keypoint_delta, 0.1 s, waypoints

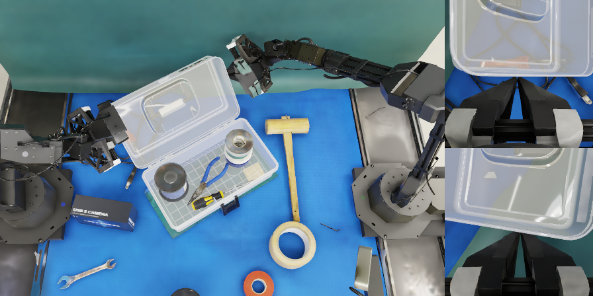R 32 871 602, -70 70 16, -52 -65 55, 0. L -252 873 418, 31 78 54, 50 35 -79, 0. Camera 1018, 2 91 40, 100 -2 0

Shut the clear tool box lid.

R492500490500501494499501494 L502495501505497501504498501
